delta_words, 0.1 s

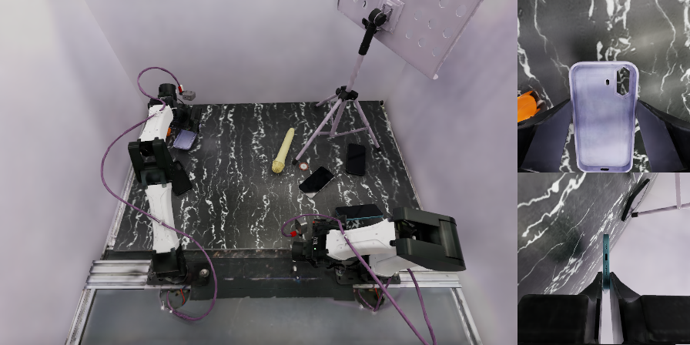R 260 793 285, 30 47 83, -6 -86 51, 8. L -322 804 707, 15 84 53, 97 -1 -25, 75. Camera 851, -2 86 51, 100 2 0

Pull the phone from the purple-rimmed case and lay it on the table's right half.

R left 1 down 9 near 1 tipaway 0 close 8 L left 1 down 3 away 3 tipaway 1 close 41
